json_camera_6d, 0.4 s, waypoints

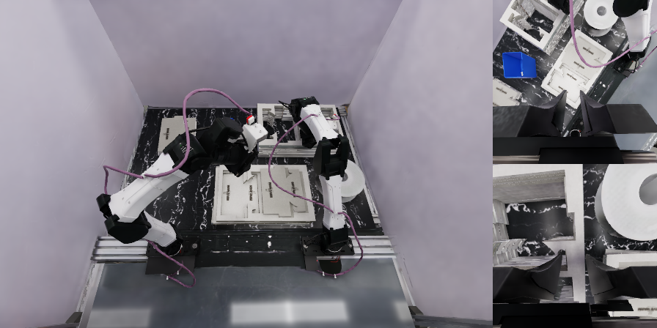R 302 -107 1066, 61 39 69, -3 88 -47, 54. L -2 -3 726, 60 0 80, 56 71 -42, 30. Camera 956, 2 -52 -85
{"right": {"position": [0.302, -0.107, 1.066], "rotation": [0.793, -0.266, -0.548, -0.031, 0.881, -0.472], "gripper": 0.054}, "left": {"position": [-0.002, -0.003, 0.726], "rotation": [0.565, -0.705, -0.428, 0.565, 0.709, -0.422], "gripper": 0.030}}

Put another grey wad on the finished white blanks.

{"right": {"position": [0.299, -0.120, 1.034], "rotation": [0.800, -0.244, -0.548, -0.003, 0.912, -0.411], "gripper": 0.054}, "left": {"position": [-0.002, -0.003, 0.725], "rotation": [0.564, -0.705, -0.430, 0.568, 0.710, -0.417], "gripper": 0.030}}
